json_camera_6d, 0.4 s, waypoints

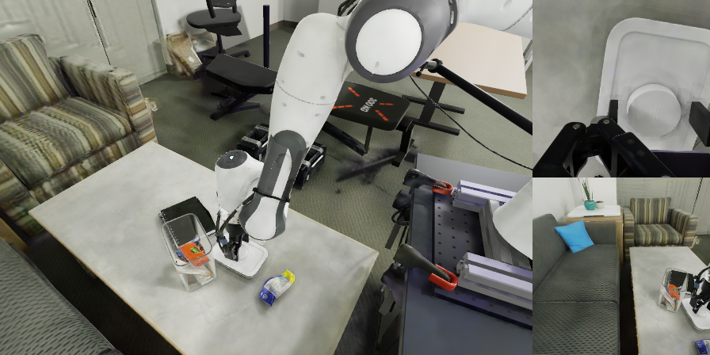R -76 215 854, 1 75 66, -39 61 -69, 68. Camera 777, 0 -75 -66
{"arm": {"position": [-0.076, 0.215, 0.854], "rotation": [0.922, 0.253, -0.293, -0.387, 0.614, -0.688], "gripper": 0.068}}

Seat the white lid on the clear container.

{"arm": {"position": [-0.080, 0.220, 0.859], "rotation": [0.920, 0.256, -0.296, -0.391, 0.612, -0.688], "gripper": 0.011}}
